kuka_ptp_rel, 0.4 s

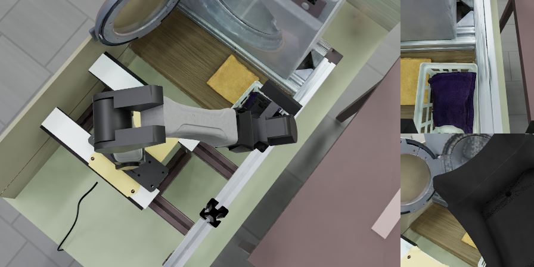R joints -47 92 46 -20 -23 -40, 236 -201 104, 53 -2 -85, -4 -100 0, 41. Camera -15 -230 1259, 14 11 -98, 62 -78 0

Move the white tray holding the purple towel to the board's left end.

PTP_REL {A1 1.16, A2 2.52, A3 1.51, A4 1.81, A5 0.50, A6 1.19}
GRIP(41.9)
